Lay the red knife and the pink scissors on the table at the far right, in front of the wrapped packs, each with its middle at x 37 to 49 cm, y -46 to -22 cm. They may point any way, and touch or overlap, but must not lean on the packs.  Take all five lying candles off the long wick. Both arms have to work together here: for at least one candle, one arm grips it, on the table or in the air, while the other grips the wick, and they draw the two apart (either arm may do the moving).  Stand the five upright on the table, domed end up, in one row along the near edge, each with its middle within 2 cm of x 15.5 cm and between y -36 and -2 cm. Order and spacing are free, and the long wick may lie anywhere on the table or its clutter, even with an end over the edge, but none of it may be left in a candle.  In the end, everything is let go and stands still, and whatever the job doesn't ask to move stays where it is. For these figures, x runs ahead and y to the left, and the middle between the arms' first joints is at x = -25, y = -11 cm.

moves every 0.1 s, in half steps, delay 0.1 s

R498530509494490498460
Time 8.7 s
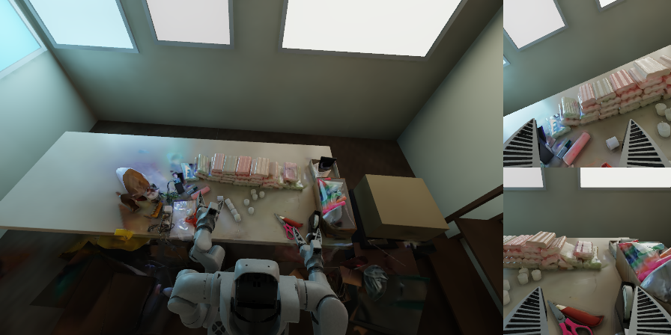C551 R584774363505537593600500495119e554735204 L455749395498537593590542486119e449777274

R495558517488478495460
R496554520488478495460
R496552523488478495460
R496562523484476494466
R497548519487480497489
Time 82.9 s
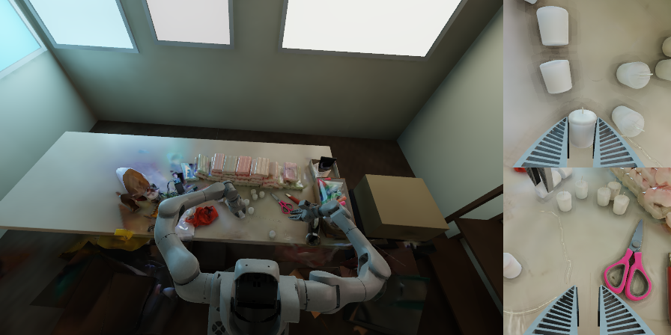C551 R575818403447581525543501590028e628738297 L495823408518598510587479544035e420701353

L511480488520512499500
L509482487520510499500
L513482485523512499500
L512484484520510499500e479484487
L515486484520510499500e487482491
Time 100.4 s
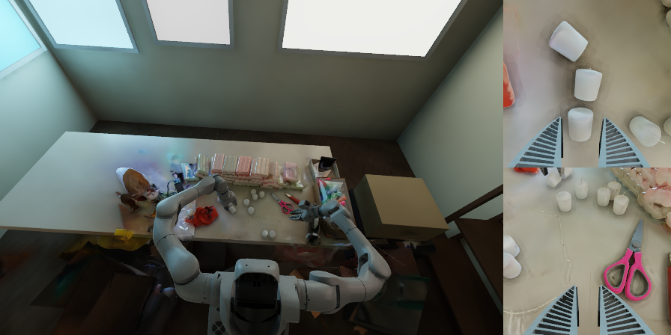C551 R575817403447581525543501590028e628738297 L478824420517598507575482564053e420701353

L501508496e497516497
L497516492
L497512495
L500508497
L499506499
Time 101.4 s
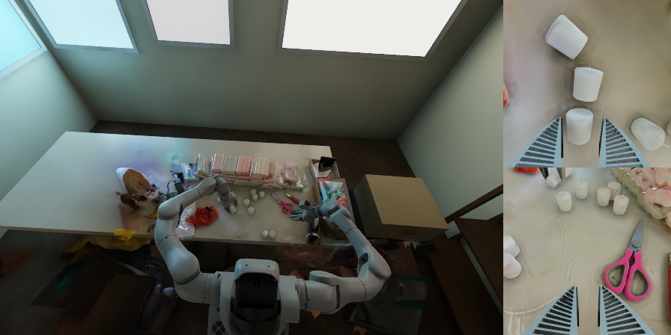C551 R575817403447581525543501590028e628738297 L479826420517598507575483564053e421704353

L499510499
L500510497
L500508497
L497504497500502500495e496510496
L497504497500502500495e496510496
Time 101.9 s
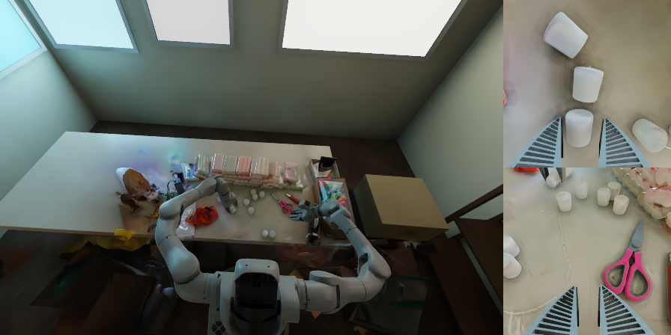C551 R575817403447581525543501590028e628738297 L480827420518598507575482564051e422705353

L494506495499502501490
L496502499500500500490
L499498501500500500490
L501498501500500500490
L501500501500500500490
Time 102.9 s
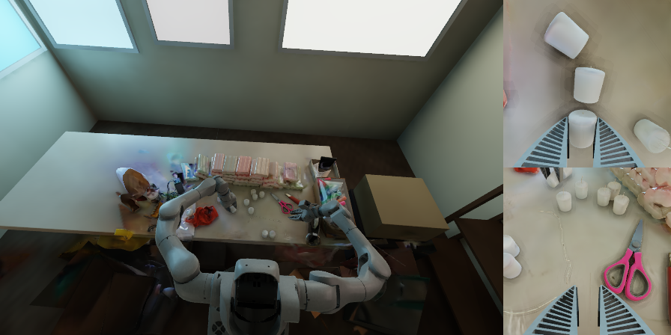C551 R575817403447581525543501590028e628738297 L479828420517598507575483564035e420705352

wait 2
L505490494503502500500
L509480490506504500500
L509474490506504500500
L507478495
L508480494513506501500
L512480489523512501500
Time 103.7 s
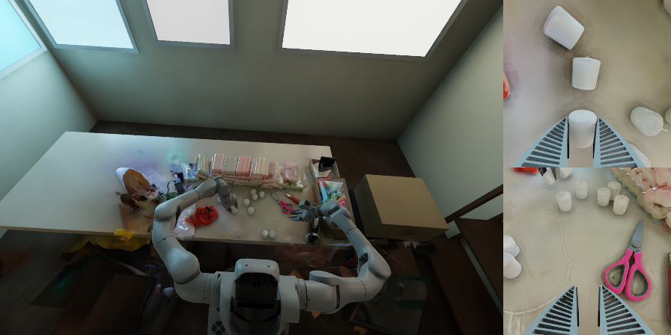C551 R575817403447581525543501590028e628738297 L481823417517598512578479559035e416704350

L513482485521514500500
L513482485520514499500
L515484484521514500500
L516486482521512500500
L519488479521512500500e479484484
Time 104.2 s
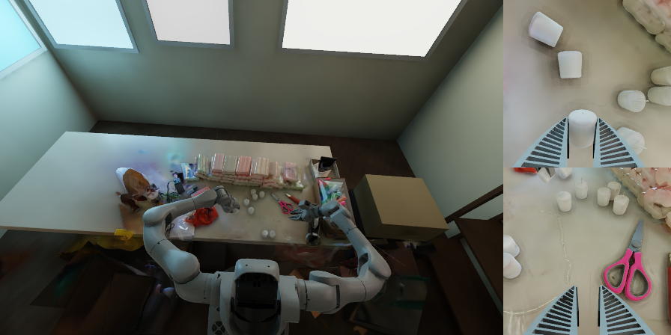C551 R575817403447581525543501590028e628738297 L485819413519594529585470542035e407702344

L518490476520512499500e482484487
L522474490523512499500
L514482493514508499500
L513492485513508498500
L516492482518512500500
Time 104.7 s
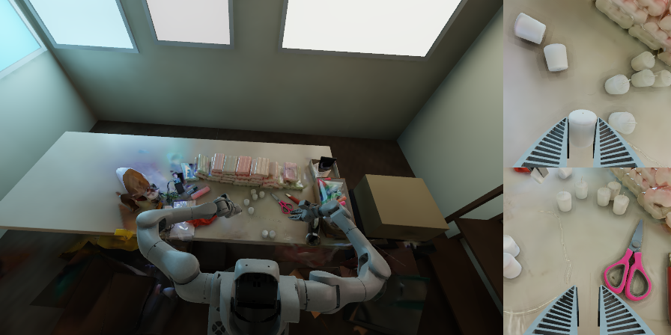C551 R575817403447581525543501590028e628738297 L489816409522588542589464528035e403701340

L520494475518512500500e491504489
L517496481513508498500e496500496
L518488489514508499500
L519486487518512500500
L521494476517512499500
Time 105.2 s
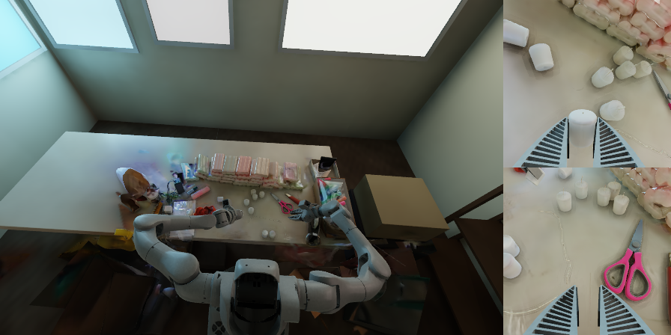C551 R575817403447581525543501590028e628738297 L493815404526581552592462512035e402703338

L517498478513508498500
L517498478514508499500
L520498478516512500500
L520502472516512500500
L517500478514508499500
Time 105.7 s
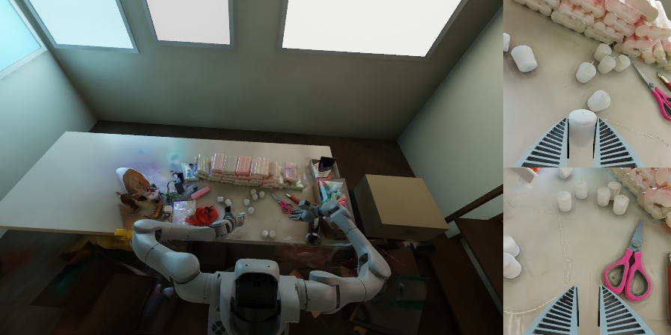C551 R575817403447581525543501590028e628738297 L498813399532572561593462497035e400708336

L517502475511508499500
L518500476514510499500
L520502475516512500500
L517504478513510501500
L517504478514510499500
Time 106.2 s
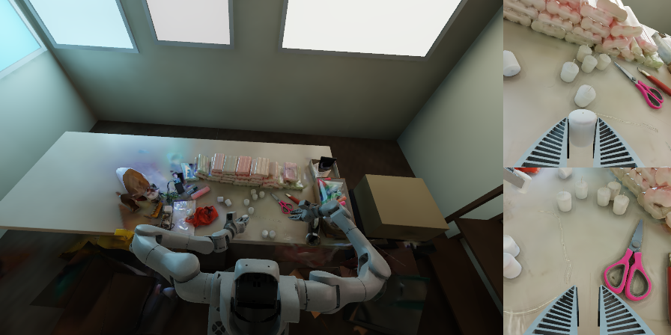C551 R575817403447581525543501590028e628738297 L503813394537564567592464483035e400715334

L518504476517512499500
L520508472516512500500
L516508479511508499500
L514508481513508501500
L519506479517512502500
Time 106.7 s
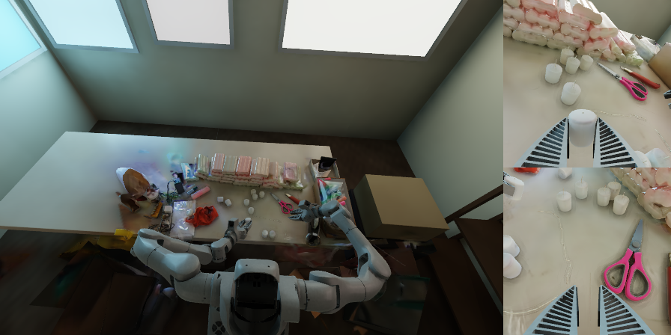C551 R575817403447581525543501590028e628738297 L507813389544553572590468469035e402721333

L520510475518514500500
L513510479511510499500
L513512479511510499500
L520506480518512500500
L521512473518514500500
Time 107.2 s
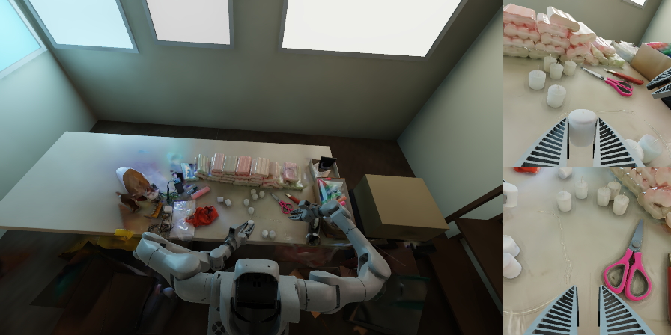C551 R575817403447581525543501590028e628738297 L511814385552541575585475454035e404728331

L512512481510508501500e500528482
L513512482513508501500e500530479
L514518475518514500500
L517520472518514500500
L517514481518514500500
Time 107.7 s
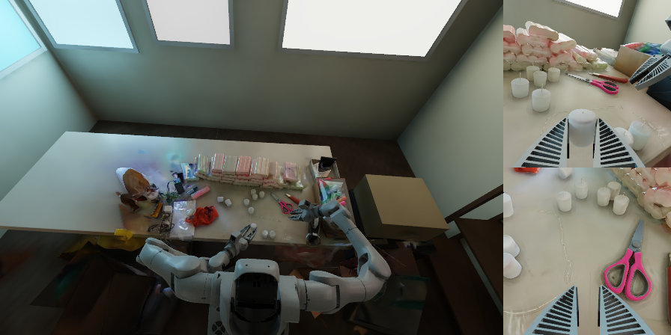C551 R575817403447581525543501590028e628738297 L515816380560530575580485442035e406736328

L516514485518514500500
L515512486516512500500
L512510487511510499500e506524484
L512510489511510499500e506524484
L505518486510508501500
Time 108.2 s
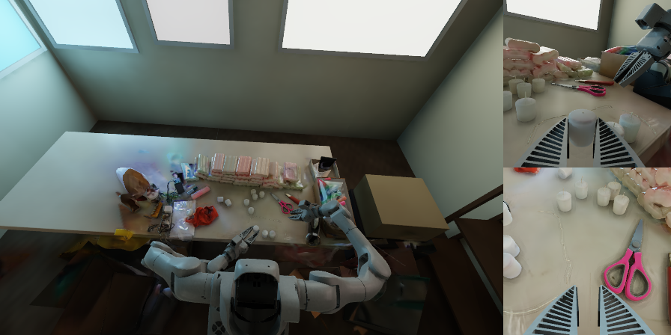C551 R575817403447581525543501590028e628738297 L518818378567519572574494433035e409742327

L508514488511508499500
L511508491511508499500
L511508491508508499500
L508506494506506500500
L507506495
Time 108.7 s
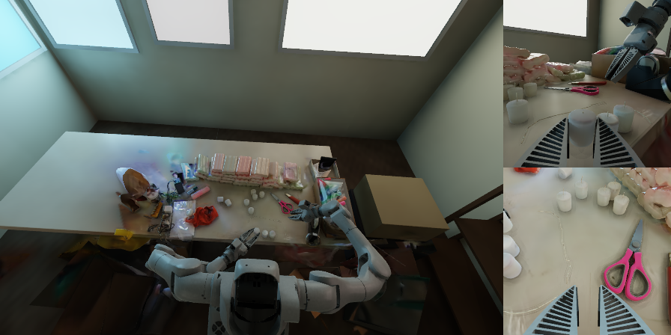C551 R575817403447581525543501590028e628738297 L519821376571514569570501428035e412746325

L505506497
L505504497
L505504497
L505504497
L504504498
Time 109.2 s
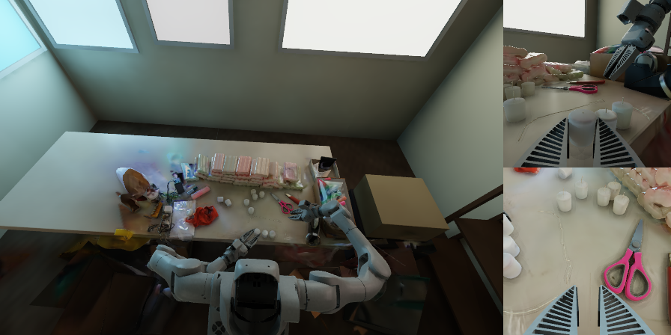C551 R575817403447581525543501590028e628738297 L520823376571514569569501428035e414748325

L504504498
L504504498
L504504498
L504504498
L504504498
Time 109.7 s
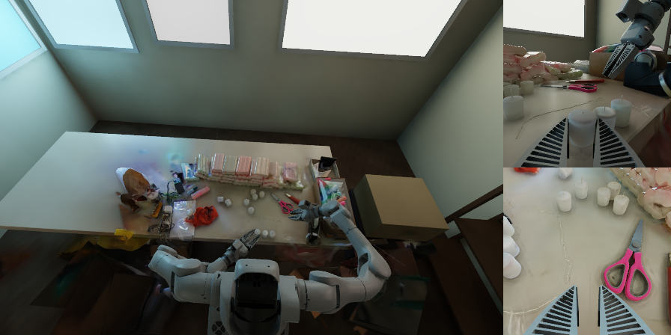C551 R575817403447581525543501590028e628738297 L521824375571514569569501428035e415749325

L501504499
L501504499e499506492
L503504500
L501510496
L501506496
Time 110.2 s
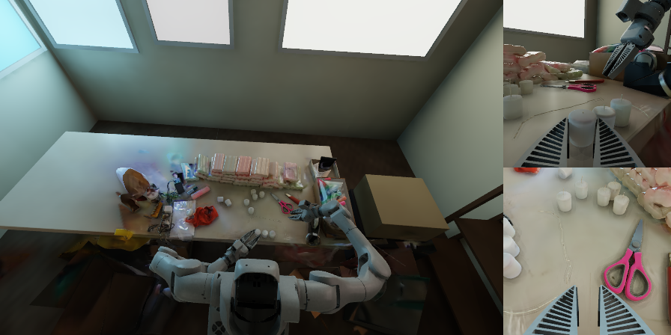C551 R575817403447581525543501590028e628738297 L521825375571513569569501428035e415750324

L501502499
hold
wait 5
L500500500500500500519
L500500500500500500520
L500500500500500500512
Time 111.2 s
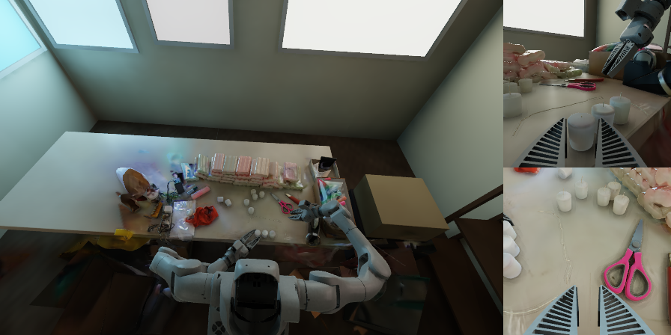C551 R575817403447581525543501590028e628738297 L521826375572513569569501428052e415750324

hold
hold
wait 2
L496490499
L489480498497498500500
L483476495497496500500
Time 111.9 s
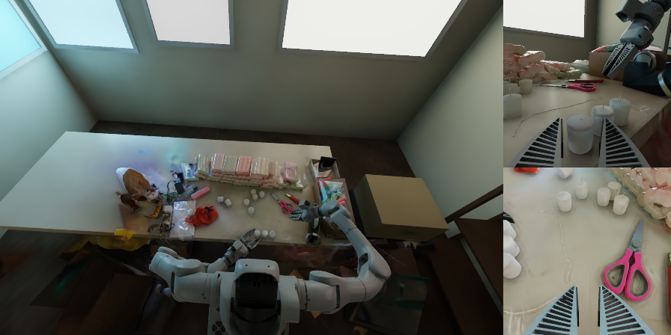C551 R575817403447581525543501590028e628738297 L521824374571514569569500428053e413749324

L483478498497496500500
L483480501489494501500
L479482508479488500500
L479480511479488500500
L478480513482488500500
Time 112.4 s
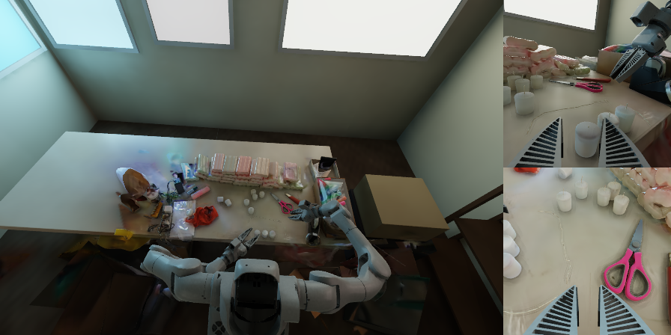C551 R575817403447581525543501590028e628738297 L516819375566522572575490434053e406742324

L477484517480488498500
L477486517480488498500
L487486512487492499500
L487490512489494501500e478476491
L480494517483492501500e477472490
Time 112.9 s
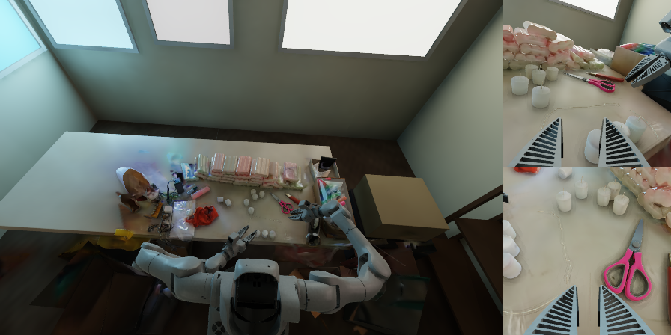C551 R575817403447581525543501590028e628738297 L512815379560533573580480444053e401734324

L477494517482490500500
L481488518484490500500
L483488519487492499500
L482490524487492499500
L482492524484492500500
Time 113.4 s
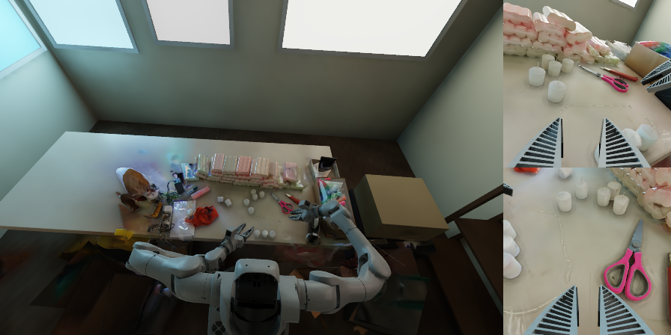C551 R575817403447581525543501590028e628738297 L506815384553544572585471455053e396727323

L482490524484492500500
L487488518492494501500
L487490518493494499500
L483496519487492499500
L482494524487492499500
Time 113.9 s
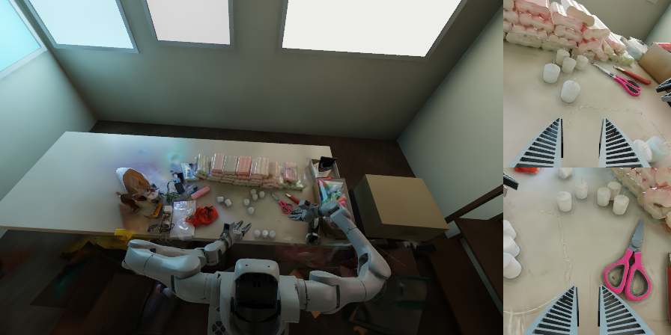C551 R575817403447581525543501590028e628738297 L502814388548552570587465466053e394721323

L483492525487494499500
L486492522489494501500
L486492522490494499500
L483496522489492501500
L483494525489492501500
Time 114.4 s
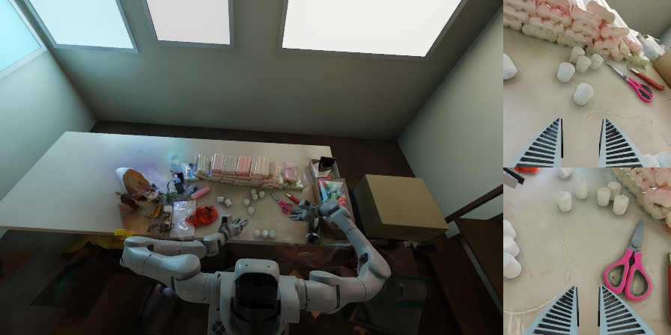C551 R575817403447581525543501590028e628738297 L498814394544560567589461477053e393715324

L483494525487494499500
L482496524487494499500
L480496528489494501500
L482496527489492501500
L482496527489492501500
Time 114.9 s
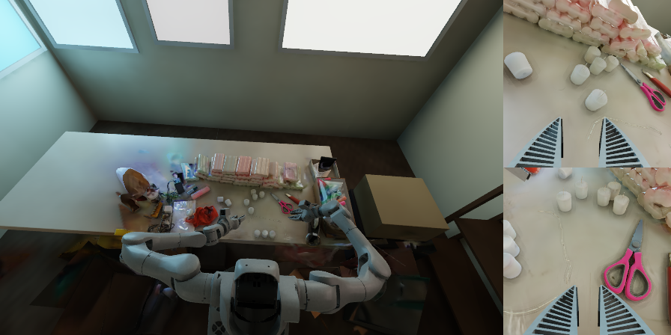C551 R575817403447581525543501590028e628738297 L493813400540568562590458488053e393709325

L482498527489494501500
L482498527489494501500
L488498519493496499500
L487498518493496499500e507480514
L486502519489494501500e507476517
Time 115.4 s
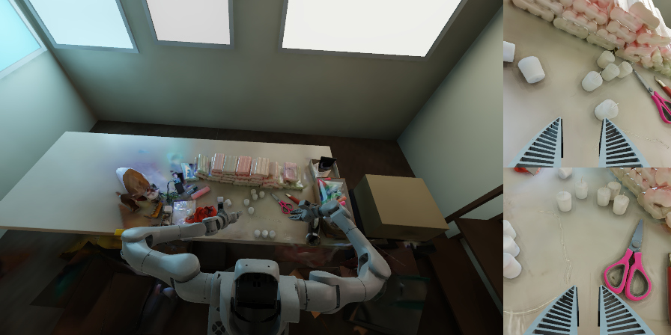C551 R575817403447581525543501590028e628738297 L489815404537574556590456498053e393705327

L485488535492494501500
L483496528489494501500
L482500524487494499500
L487498518493496502500
L487500518493496502500
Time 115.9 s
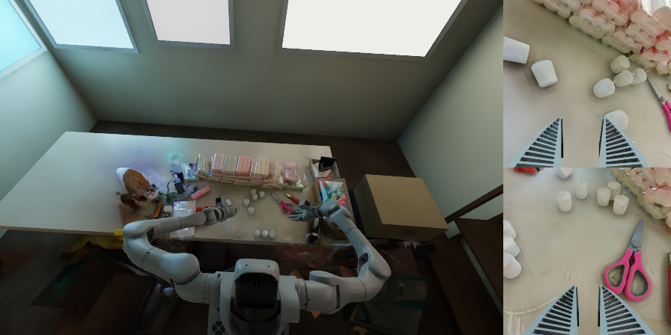C551 R575817403447581525543501590028e628738297 L485814411534579551590456507053e395701331

L486502519487494499500
L482500527487492499500
L482502527489494501500
L482502524489494501500
L487500515492496501500
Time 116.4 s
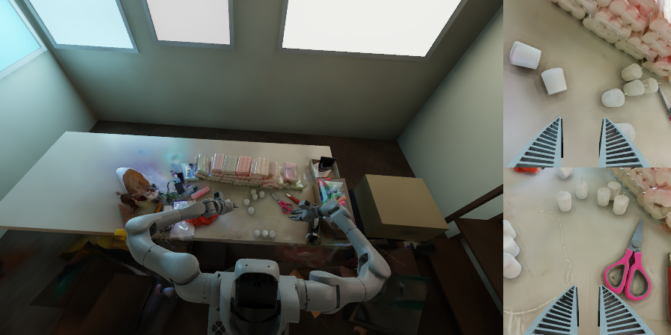C551 R575817403447581525543501590028e628738297 L481815416532584544588457519053e398699334

L488500516492496501500
L484504518489494501500
L482502524486492501500
L482502524486492501500
L484500524489494501500
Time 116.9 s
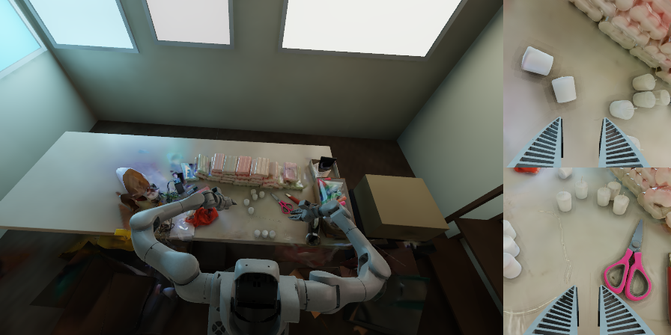C551 R575817403447581525543501590028e628738297 L477816421530588537586459529053e401697338

L486502519489494501500
L484502518489494501500
L485502516489496501500
L488502513490496499500
L491502513492496501500
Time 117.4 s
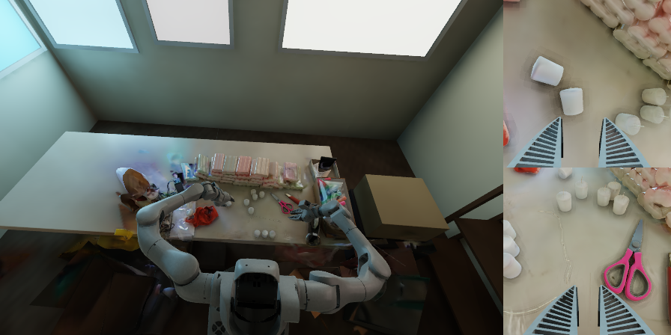C551 R575817403447581525543501590028e628738297 L474817426529591529584461538053e406696343

L489502512492496501500
L492500512493498499500
L495500506
L495500503494498500500
L493500505493496502500
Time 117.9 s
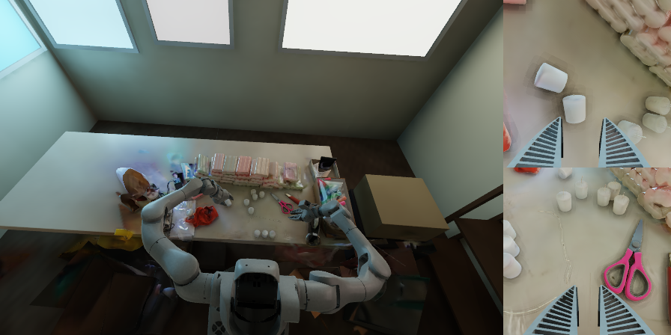C551 R575817403447581525543501590028e628738297 L472817428528593525582463543053e409697346

L493500507494498500500
L495500506494498500500e509512505
L493500505e507514504
L494512495494498500500
L494508498494498500500
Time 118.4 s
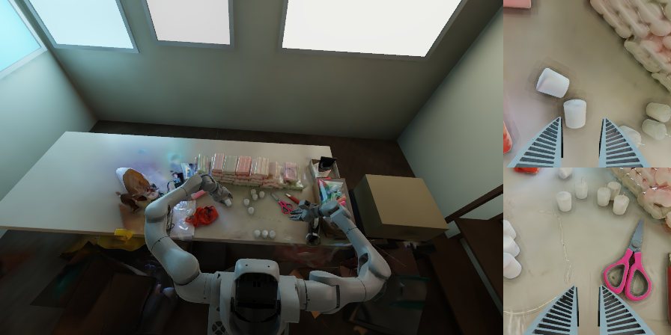C551 R575817403447581525543501590028e628738297 L470817430528594522581465547053e412698348

L497502500494500500500
L497502500
L496502502497500500500
L496502502494498500500
L497502500
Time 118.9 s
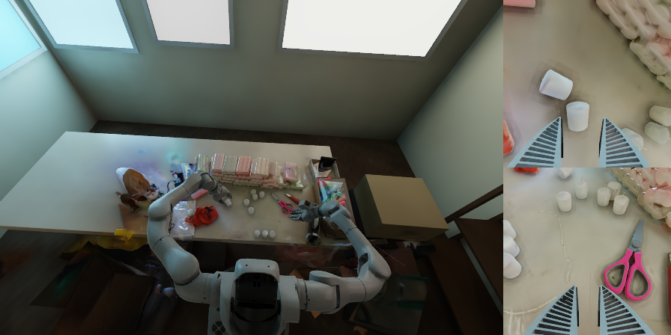C551 R575817403447581525543501590028e628738297 L469818431528594519580467550053e414699349

L497502500497500500500e504512501
L497502500497498500500e503512500
L491510495496498502500
L493506499496500502500
L494504500494500500500
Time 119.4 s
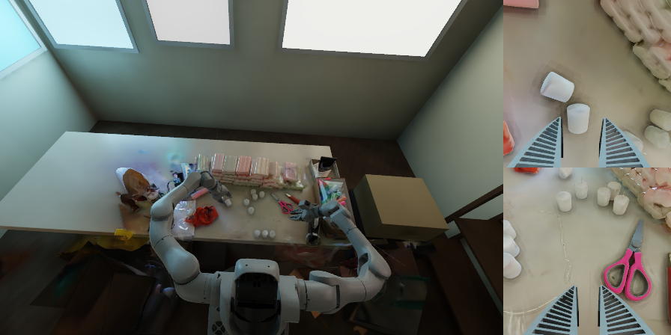C551 R575817403447581525543501590028e628738297 L469818432527595517579468552053e416700350

hold
hold
hold
hold
hold
hold
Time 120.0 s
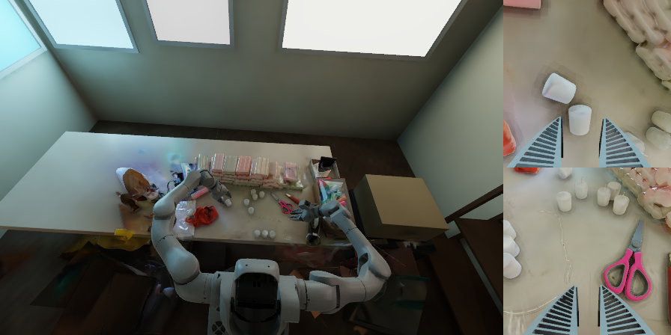C551 R575817403447581525543501590028e628738297 L468818432527595515579469552053e418700352

hold
L501508499499500501500
L504514498496500502500
L504516498495500503500
L503518497
L501516499496502502500
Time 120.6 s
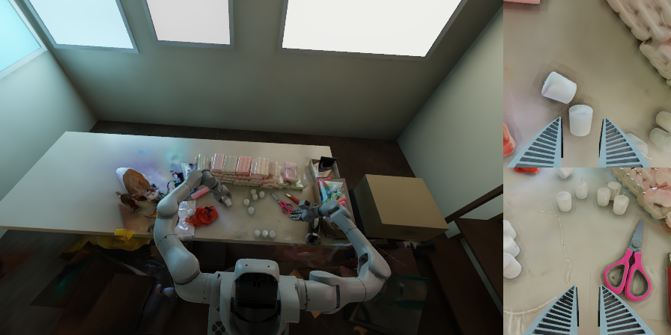C551 R575817403447581525543501590028e628738297 L469821432526596513580471553053e421702353

L500516500
L504514498496500502500e516518506
L503512497e513520503
L498516493
L496512499
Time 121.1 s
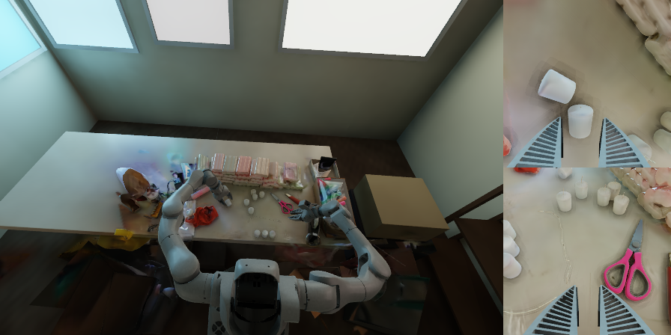C551 R575817403447581525543501590028e628738297 L470824432526596510580473553053e425704355

L497508503
L499508501
L499508501
L499508501
L499508501
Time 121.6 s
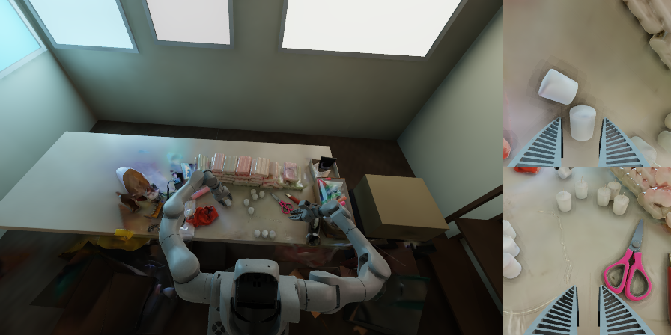C551 R575817403447581525543501590028e628738297 L470825432526596510580473554053e426705355

L499508501
L499508501
L499508501e506516500
L499508501e506516500
L497514495
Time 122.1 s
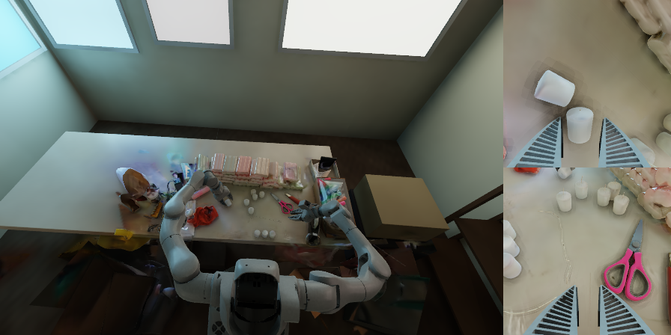C551 R575817403447581525543501590028e628738297 L471826432526596510580473553053e426707355

L496510499
L496506502
L499506501
L499506501
L497504503499500501495
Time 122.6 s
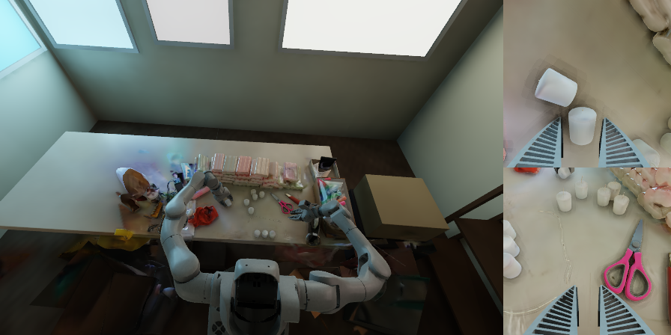C551 R575817403447581525543501590028e628738297 L471827432526596510580473554053e427708355

L496504502499502501495
L499502499501502501490e497506497
L499500501501500501490e491506495
L494504500499498501490
L496502502500500500490
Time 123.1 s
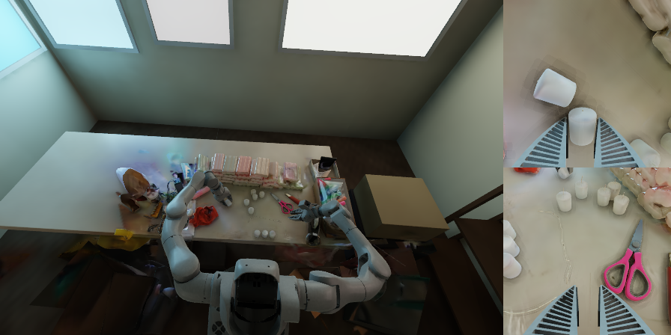C551 R575817403447581525543501590028e628738297 L470828432525596510580474554036e427708355

L501500499500502500490
L499500499500500500490
L500500500500500500495
L499500501500500500495
L499500501501500501495
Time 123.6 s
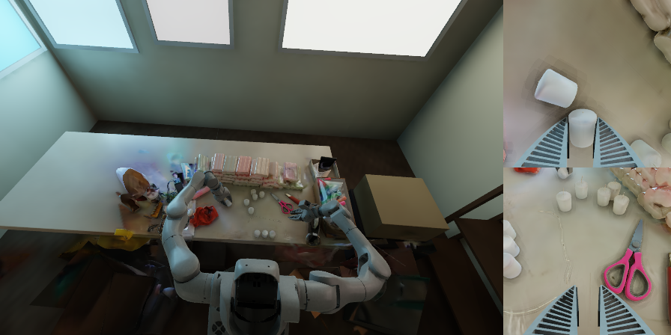C551 R575817403447581525543501590028e628738297 L471828432525596509580474553035e428709355

L500500500500500500505
hold
hold
L505490494503500500500
L509480487504502501500
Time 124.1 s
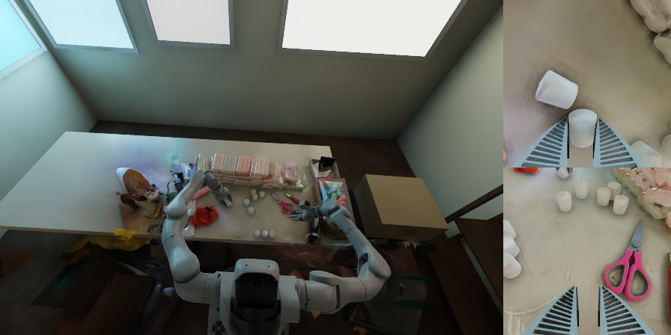C551 R575817403447581525543501590028e628738297 L471827431525596510581473553035e426708354

L506474487504502501500
L504478493
L505480494513506501500
L512478489521512500500
L510478485523512499500
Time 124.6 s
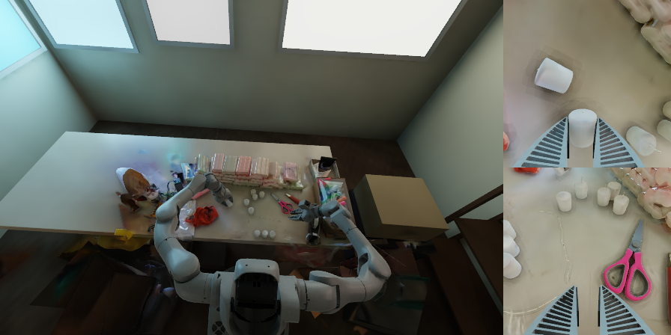C551 R575817403447581525543501590028e628738297 L474823428525595517584470545035e415707349

L509482484521510497500
L510484482520510499500
L513486479520510499500e461486468
L509488487514508499500e476484479
L508482494516506500500
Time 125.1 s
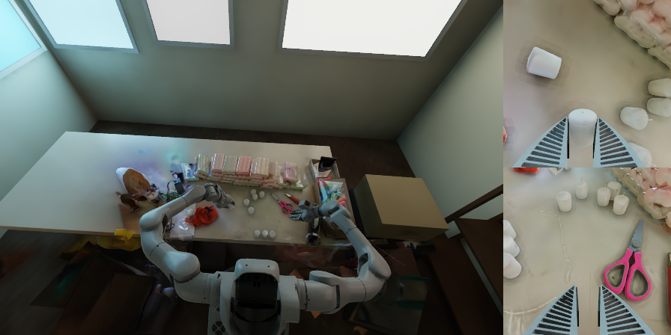C551 R575817403447581525543501590028e628738297 L476820422527592530588464532035e404705340

L514482491518508500500
L516490476517510499500
L510492480514508499500
L510494480514508499500
L513492479516510500500
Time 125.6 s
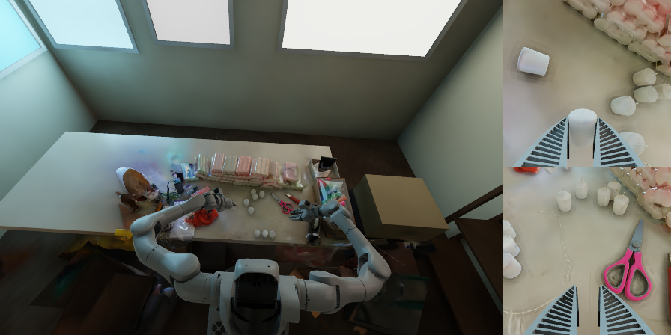C551 R575817403447581525543501590028e628738297 L480817418530586541590460519035e398705334

L516494476516510500500
L517494478516508500500
L516496476516508500500
L517494475515510498500
L515496474515510498500
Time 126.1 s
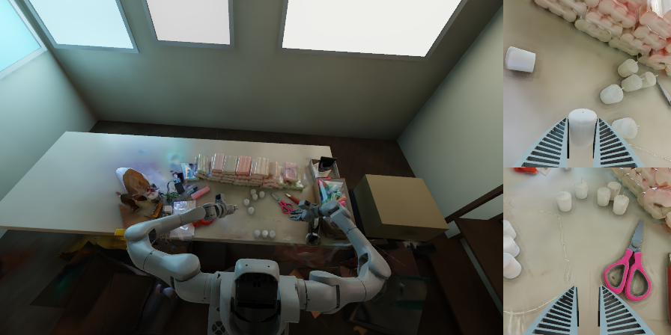C551 R575817403447581525543501590028e628738297 L484815412533579551591459504035e394706328

L514496475516508500500
L515498474516508500500
L518498473514510499500
L517500472514510499500
L517498475516510500500
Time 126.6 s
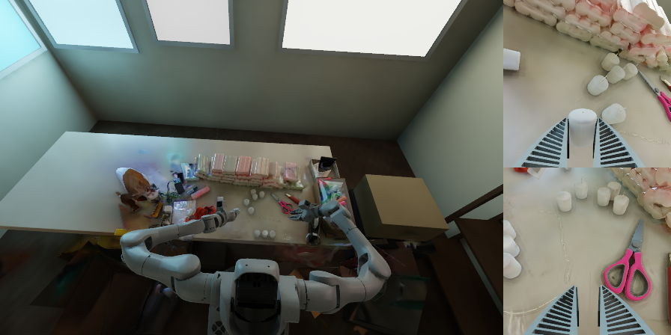C551 R575817403447581525543501590028e628738297 L488814406537572559591460490035e391709323

L510500482508506499500
L510500482508504499500
L514498481514508499500
L518502473514510499500
L515502474514508499500
